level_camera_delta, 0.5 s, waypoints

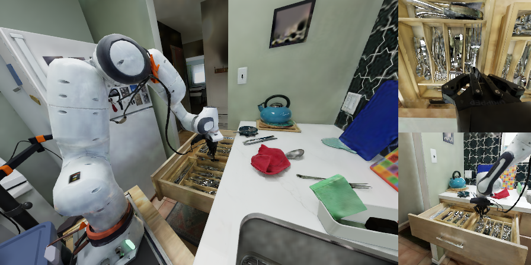R 44 484 635, -1 100 -1, 41 2 91, 10. Camera 396, -4 41 91, 100 10 0

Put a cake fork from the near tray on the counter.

R522339486501499499490
